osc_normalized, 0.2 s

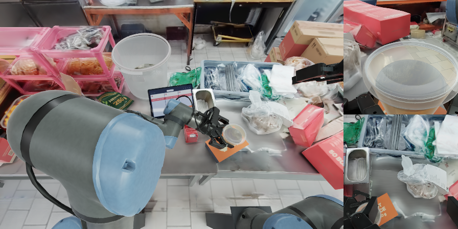R 372 -374 424, 50 -1 -87, -2 -100 0, 88. L 329 -252 120, -32 -88 -34, -94 34 1, 75. Camera 74 6 744, 52 1 -85, -1 -100 -2

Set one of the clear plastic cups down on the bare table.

[0.000, 0.000, 0.000, 0.000, 0.000, 0.000, -1.00, 0.003, 0.001, 0.062, 0.000, 0.000, 0.000, -0.70]
